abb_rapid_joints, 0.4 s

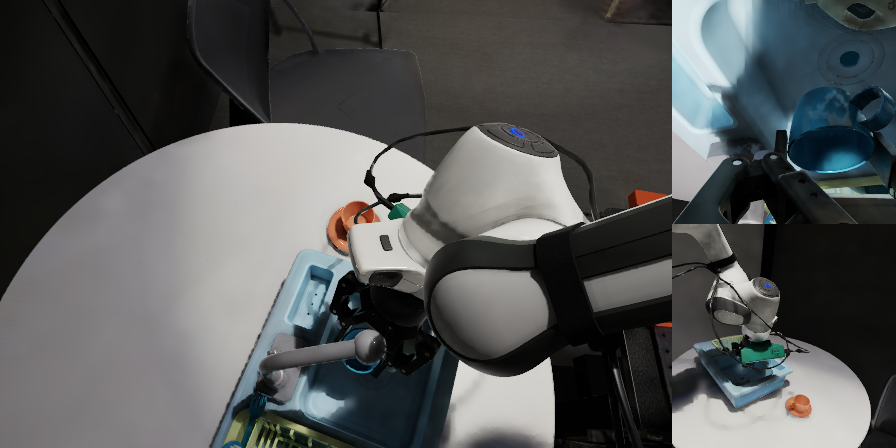R joints -11 23 9 -122 54 154 -105, 629 16 125, 31 39 -87, -82 57 -4, 58. Camera 652 127 721, 4 -45 -89, -100 -10 0
MoveAbsJ [-11.1,23.1,9.0,-121.9,53.6,153.7,-105.0], vmax, fine, tool0;
g_MoveTo 58.1;

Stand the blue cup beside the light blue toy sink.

MoveAbsJ [-16.9,12.2,5.1,-130.1,47.8,142.1,-110.7], vmax, fine, tool0;
g_MoveTo 17.9;
